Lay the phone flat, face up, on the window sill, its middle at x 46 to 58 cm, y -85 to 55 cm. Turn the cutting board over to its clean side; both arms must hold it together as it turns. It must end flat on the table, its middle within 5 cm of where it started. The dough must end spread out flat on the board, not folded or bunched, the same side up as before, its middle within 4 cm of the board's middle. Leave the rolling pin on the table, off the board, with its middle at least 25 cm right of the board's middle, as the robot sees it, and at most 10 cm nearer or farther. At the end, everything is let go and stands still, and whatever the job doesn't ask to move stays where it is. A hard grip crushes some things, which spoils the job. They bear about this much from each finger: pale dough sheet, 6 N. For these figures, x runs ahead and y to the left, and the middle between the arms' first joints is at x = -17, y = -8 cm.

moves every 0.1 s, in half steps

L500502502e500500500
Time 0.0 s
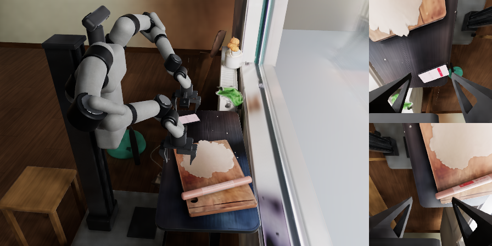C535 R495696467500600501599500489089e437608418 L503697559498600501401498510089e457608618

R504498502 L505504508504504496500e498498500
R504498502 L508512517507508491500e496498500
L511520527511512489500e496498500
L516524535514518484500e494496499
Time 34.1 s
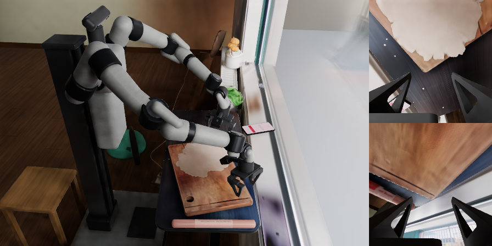C535 R559718452506599488572504569088e477629449 L540715539484598490408489538090e483626594

R504498502
R504498504
R505496508
R505496506
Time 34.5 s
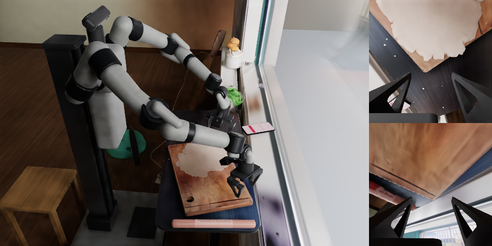C535 R558718451506599488572504569088e477629449 L540715539484598490408489538090e483626594

R502498504
R502498504
hold
L498502518500498502500e495496507
L495508553500492504500e488490521
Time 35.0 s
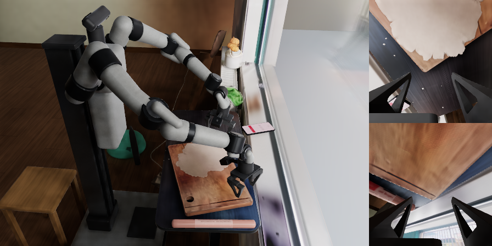C535 R558718451506599488572504569088e477629449 L539715541483598490408488537090e483625595

L493510567500490504500e485488526
L499504546502492502500e490492517
L503498510
L503496490
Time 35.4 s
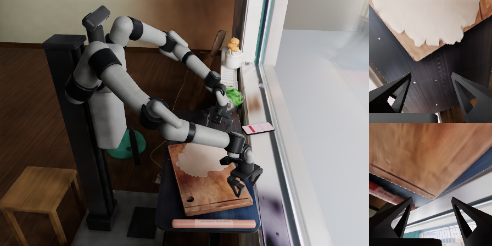C535 R558718451507599488572504569088e477629449 L539717550481598491406485532090e481624598

L501496490
L501496494
L502496496
L500498496
L500498496
hold
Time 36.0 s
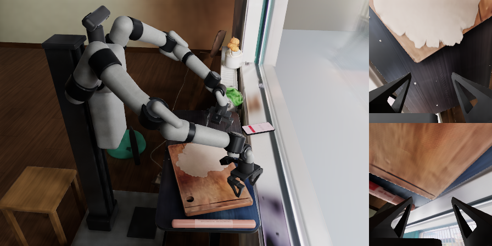C535 R559718451507599488572504569088e477629450 L538717549481598491407485533090e481624597

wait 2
R508508477498500498500 L507506471
R517516454493502495500 L514514444
R508536459494504497500 L510528443
R494552482 L505540465
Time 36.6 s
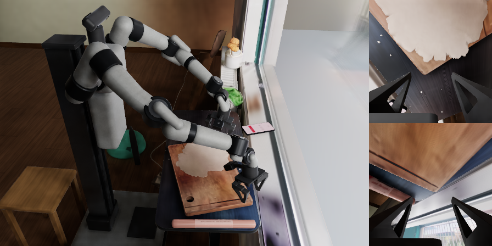C535 R563719444511598484573502568088e479631453 L540719539481598490407485534090e484628592

R486560503 L501550492
R487558507 L502552502
R488538503 L502530502
R490522503 L502512498
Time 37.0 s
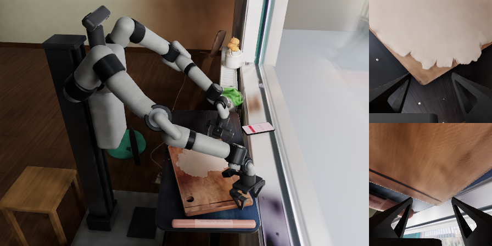C535 R561728445510598485573503568088e480637455 L539727539480597490407484533090e484633590

R486510499503500506500 L500502498
R483502496507500507500 L494500499
R479506492507500509500 L488502499
R475510490505502510500 L486502501
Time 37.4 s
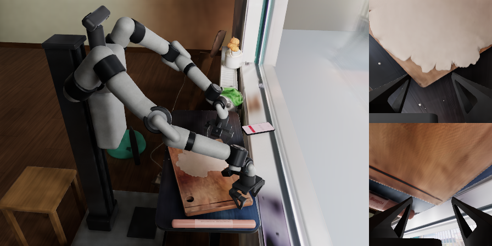C535 R560727445507599490573501569088e480638455 L538727538481598490407486534090e484633590

R471518495503500510500 L486506505
R473516495503500508500 L484506504
R473510489503504508500 L484506502500502502500
R466512485503506508500 L486504499500506502500
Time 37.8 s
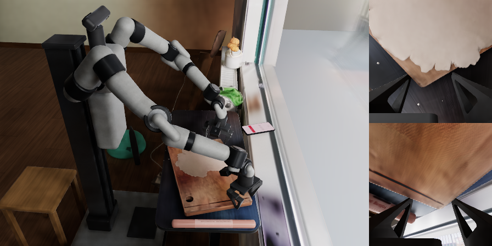C535 R557728446505600494573501569088e480637455 L537727538483598490407487533090e483632591

R462512482505508510500 L488504497500506502500
R460512480505508512500 L487504495500506502500
R458514480505506514500 L489504495500508502500
R456514480506506516500 L489504495500508502500
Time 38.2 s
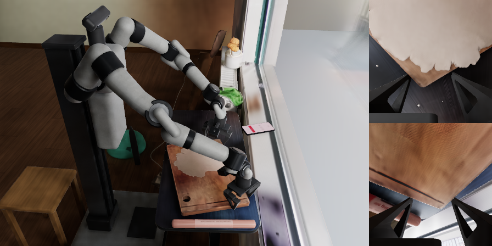C535 R554727445502600499575499566088e481633455 L536727537482598490408487536090e483632591

R452518481508508517500 L489504495502508502500
R452520481508506517500 L491504495502508502500
R460520482503504514500 L491504495500508502500
R460522484501504512500e498500496 L494504497500506502500
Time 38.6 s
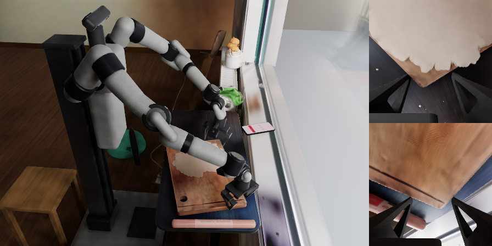C535 R551726444497600506578498562088e479634452 L536727537482598491409487540090e484632591

R458520484501504512500 L494504497
R456520484503504514500 L493504495500506502500
R463520488501502512500 L494504497
R463522488499502512500 L494502497
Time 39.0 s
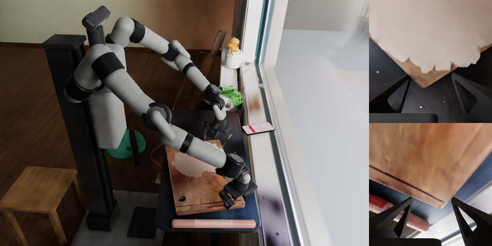C535 R549726444495599509579498561088e480633452 L536727536481598491410487541090e484632591

R460524486501502512500 L494502497500504500500
R458524486501502514500 L494504497
R456524486501502514500 L494504497500506502500
R458524486499502514500 L496502496
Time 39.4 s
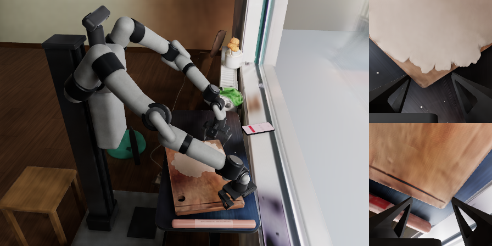C535 R548725444494599512580498560088e479633451 L536727536482598492411487543090e484632590

R460526486499502512500 L494502497
R464526486497502510500 L496502496
R466528485497500510500 L496502496
R466526485497500510500e493514495 L496502496
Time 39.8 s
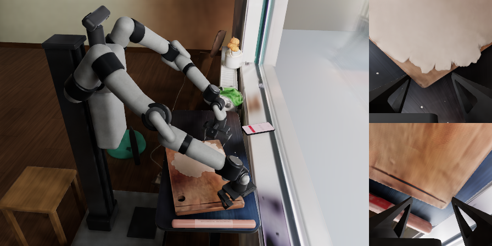C535 R547725444493599513580498560088e479633451 L536727536481598492411486544090e484632590

R467528487497500510500 L496502496
R466528485497502510500 L496502496
R467528487497502510500 L496502496
R467528487497502510500 L496502496
R472524485495500509500e496508496 L496502498
R482520480490500505500e493506495 L496502496
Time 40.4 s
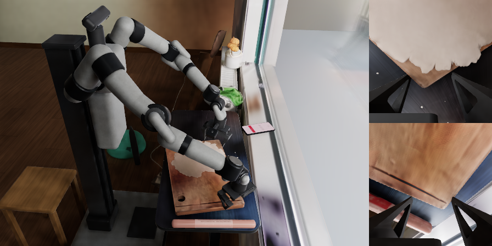C535 R547725444493599512580498560088e479634451 L536727536481598492411486544090e484632590

R495512474486500499500e491504491 L496502496
R508508475483500496500e489502487 L496502498
R514506478483500494500e486502483 L496502498
R500500500500500500500 L496502496
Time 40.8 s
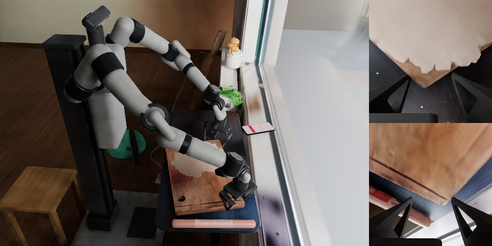C535 R549724443496600506578500562087e478633449 L536727536481598492411486544090e484632590

R500500500500500500500 L496502496
R490510483492500503500 L496502498
R492512485492500503500 L496502498
R495504494 L496502496
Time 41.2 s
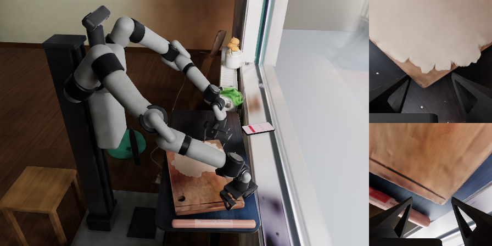C535 R549724442496600505578500562087e477634449 L536727536481598492411486544090e484632590

R495504494e507492507 L496502496
R492506497e507492507 L496502498
R494506499 L496502498
R496504496 L496502496
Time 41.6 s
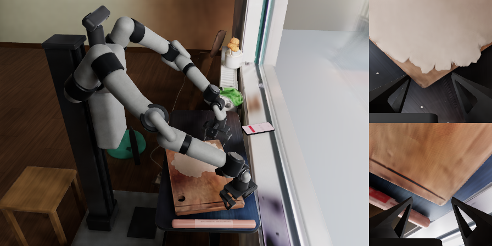C535 R549725442495600505578500563087e478634449 L536727536481598492411486544090e484632590

R498502496 L496502498
R498502496 L496502498
R498502496 L496502496
R496502496 L496502496
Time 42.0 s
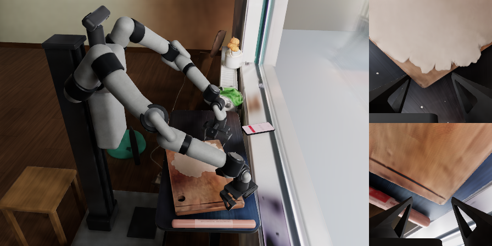C535 R549725442495600505578501562087e478634449 L536727536481598492411486544090e484632590

L496502496
L496502496
L496502498
R506496497498500498500e500494500 L496502498
R521482492491500493500e497488494 L496502496
R535466488487500487500e490482485 L496502496
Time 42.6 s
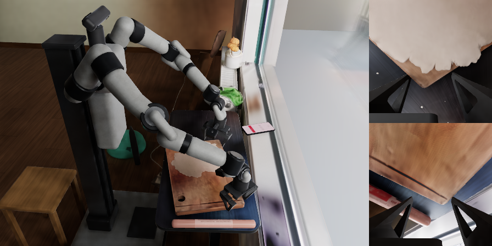C535 R550724441496600501578503563087e477633449 L536727536481598492411486544090e484632590

R541454492486498483500e485478473 L496502496
R536452496486496483500e481472470 L496502496
R515468509487496487500e479472470 L496502498
R493484513491498493500e479474472 L496502496
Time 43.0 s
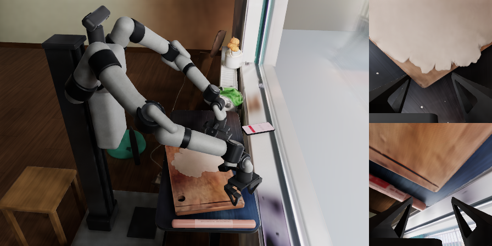C535 R554718442505599491576503565087e474629444 L536727536481598492411486544090e484632590

R483494512496500498500e481480476 L496502496
R484498502e486488483 L496502498
R494496501e493492493 L496502498
R504492502 L496502496
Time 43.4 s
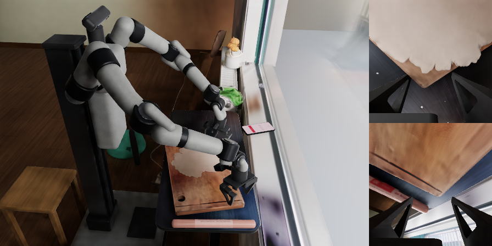C535 R551719442504599489576504564087e472627441 L536727536481598492411486544090e484632590

R506492503 L496502496
R505496506 L496502498
R505498506 L496502498
R502498504 L496502496
R502498504 L496502498
R502498504 L496502496
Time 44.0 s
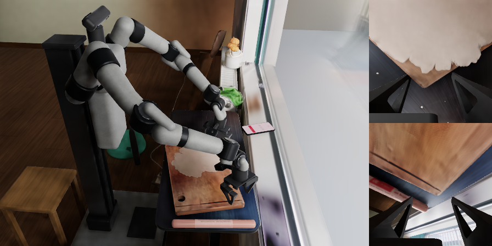C535 R551718443504599489577504564087e472627441 L536727536481598492411486544090e484632590

L496502496
L496502498
R504520502 L496502498
R506544501502502502500 L496502496
R500558502 L496502496
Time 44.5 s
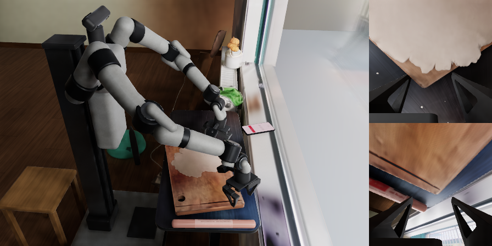C535 R554721441506599489578502563087e473628444 L536727536481598492411486544090e484632590

R489564509500498504500 L496502498
R491540511 L496502498
R496516504 L496502498
R490504499504500504500 L494502499500498500500
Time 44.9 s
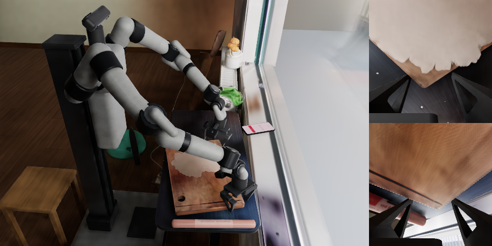C535 R552729443504599490577503564087e475633447 L536727536481598492411486544090e484632590

R479504496507500505500 L492502501
R472508497509500507500 L490502503500496500500
R469510495507500509500 L490502505
R472512499509500509500 L489502507500494502500
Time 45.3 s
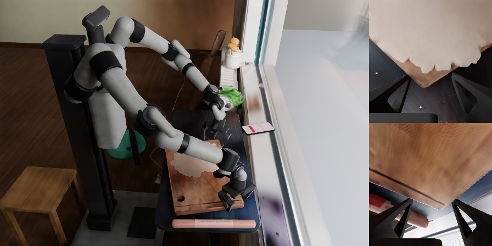C535 R549728443502600496577501564087e474632445 L535727536482598492410487542090e484632591

R466516501509500511500 L491502509500492502500
R458518502507502511500 L487502509
R454518507505502512500 L485502512500498500500
R451520509505500514500 L483504514
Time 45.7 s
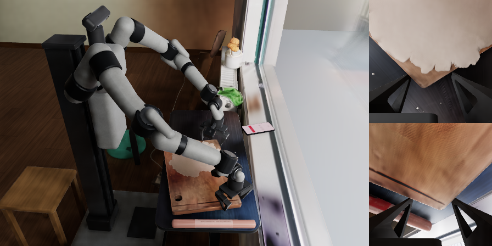C535 R546727444500600501579499562088e472631443 L532727536482598491410487541090e483631592

R449520509505500514500 L484504516
R447520511508500515500 L484502516500500500500
R447522513510502517500 L486502516
R446522518510502515500 L488502517
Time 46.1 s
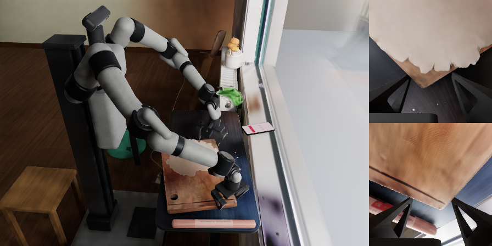C535 R541727445496600506581500559088e470630440 L529727538482598491410487542090e482631595

R444524520510500515500 L486502518
R444524522507500513500 L486502518502500500500
R446524524505500512500 L488502517
R444524526503500510500 L488500517
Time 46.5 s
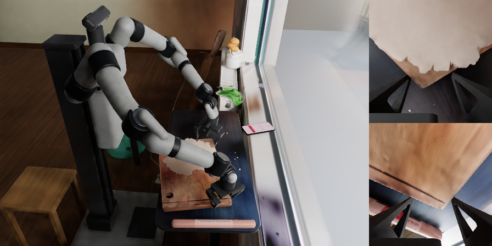C535 R537727446494599509583500556088e467629436 L527727539482598492411487544090e481630596

R500500500500500500500 L500500500500500500500
R500500500500500500500 L500500500
L504498500
R490504505 L504498504
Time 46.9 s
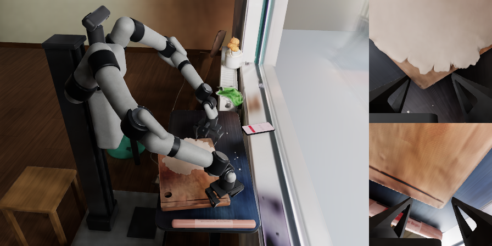C535 R537727446494599509583500556088e467629436 L526728539481598492411486544090e480630596

R496502500 L504498504
R496502500 L504498504
R494510501499492506500 L504498502
R490516501499486508500 L504500500
R482520504501490508500 L502504504
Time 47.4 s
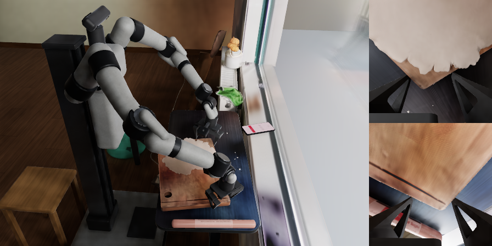C535 R536728446491599509580502560088e467629437 L526728539481598492411486544090e480630597

R475520511503496506500 L501506508500502498500
R469518507503498506500 L499506512
R461520512505498508500 L497506514
R457520512503498508500 L493510515502502500500
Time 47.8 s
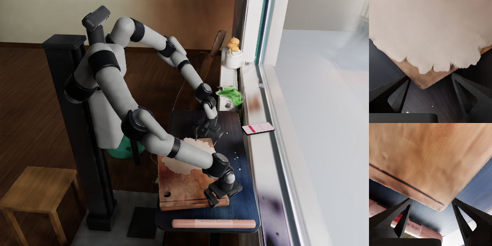C535 R535728447492599510581501559088e466629436 L525728540481598491412487545090e480630597

R455524513501498508500 L493512513
R453524515501498508500 L491512513
R451522517503498508500 L489510515504502500500
R450522519503500508500 L486510516
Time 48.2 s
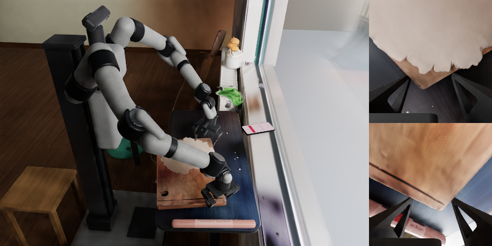C535 R532727446493599510582501557088e464627434 L525728540483598491412489546090e479629598

R437530531503498510500e480500484 L486510518
R441526530503498510500 L486508518
R448530525503498510500 L486508520502502502500
R445528528505498510500 L486508520
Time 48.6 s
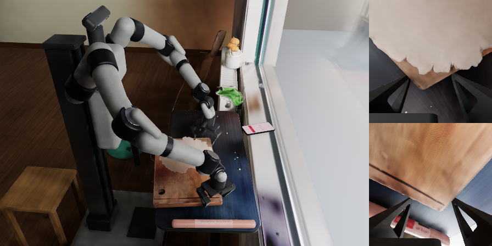C535 R528728448493599509584501555089e461625431 L524728541483598491412489547090e479629599

R445526530505500510500 L486508520
R443530530505500512500 L486508520504502504500
R445530532505500510500 L486512520
R443528532505498510500 L486510520
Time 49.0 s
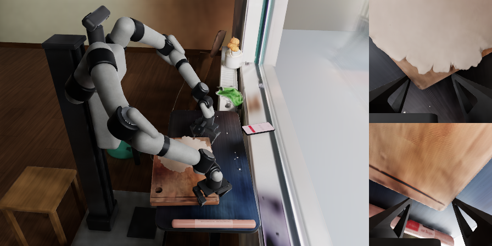C535 R525728448494599509585500552089e459623429 L523728542483598491413489548090e478628600

R439526534505498512500 L482514520
R439524534507498511500 L482514520504502502500
R441522534507498511500 L482514520
R449520533507498511500 L484510518
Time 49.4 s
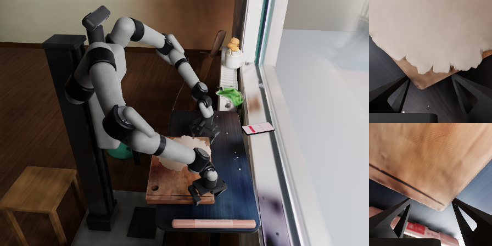C535 R521728449494599509587501550089e456622427 L522729543484598492413490549090e478628600

R453518533505496510500 L484510518
R453516535505496510500 L482510518504502504500
R455516533507498509500 L484510518504502504500
R461520532507496509500 L486508516
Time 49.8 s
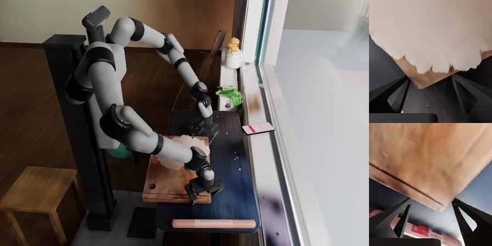C535 R518728450493599509587502549089e455620426 L521728544484598492414490549091e477627601

R465520532507496507500 L486508516
R463518532507496507500 L486510516
R459518532507498507500 L486510516
R459516530505498508500 L484510516
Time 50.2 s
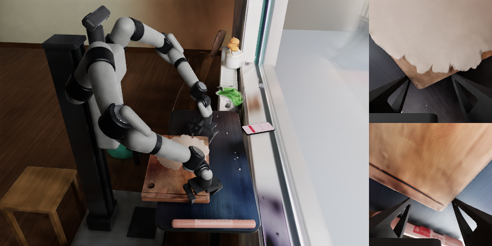C535 R516727450494599509588501548089e454620426 L521728544484598492414489549091e477627601

R463516530505496510500 L485510514
R469516529507496509500 L487508513
R469518529507496509500 L487508511
R471516529507496509500 L487510511
R500500500500500500500 L500500500500500500500
hold
R498502504
R496502502
R496502504
R496502504
R496502504
R496502504
R496502502
R496502502
hold
R498502502
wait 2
R509498491 L508498503
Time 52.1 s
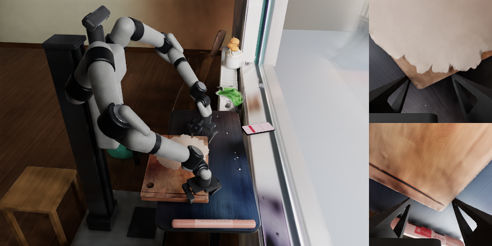C535 R516728451494599509588501547089e454619426 L520728545484598492414489549091e477626602

R520496482 L517494506
R522462482 L517462504
R518428480 L519430506
R516402482 L518404502502500496460
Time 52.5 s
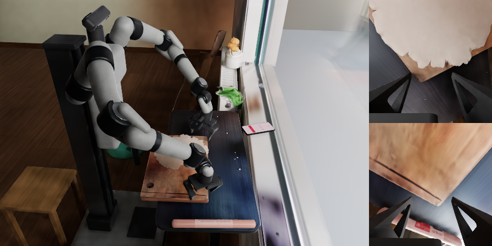C535 R517721451491599511588502548088e453617425 L520721545481598492414487550084e476623603

R516398480 L518398502501500494460
R510436483 L517436504502500496460
R506474483 L515474509502498496461
R503496486 L511494505500498498477
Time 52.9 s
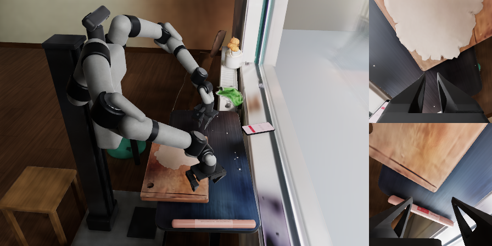C535 R519710450493599510588501548088e450610424 L521711545482598492414489550020e475616605

R501498488 L508496503500498498492
R503496490 L510496503
R503496490 L510496503
R505496491 L508496503
